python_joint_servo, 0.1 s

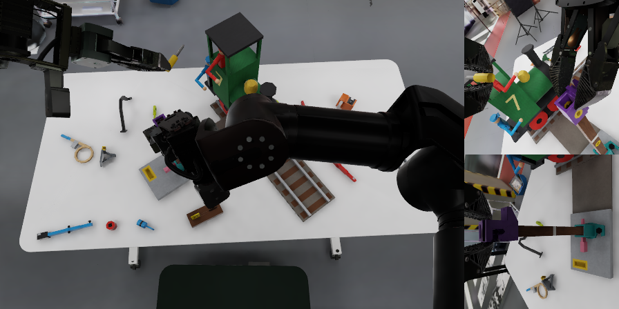R joints -87 -20 84 -105 57 -30 63, 476 147 282, 57 41 -71, -57 82 1, 28. L joints -105 47 -89 -66 -52 -69 4, 563 133 364, 24 -72 -65, 37 69 -63, 13. Camera 161 -12 856, 39 1 -92, 0 -100 -1
right.servo_j([-1.522, -0.340, 1.474, -1.840, 1.002, -0.521, 1.100])
right.gripper.move(0.028)
left.servo_j([-1.827, 0.820, -1.561, -1.154, -0.901, -1.209, 0.068])
left.gripper.move(0.013)

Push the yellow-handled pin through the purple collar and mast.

right.servo_j([-1.504, -0.338, 1.491, -1.839, 1.029, -0.511, 1.094])
right.gripper.move(0.000)
left.gripper.move(0.000)
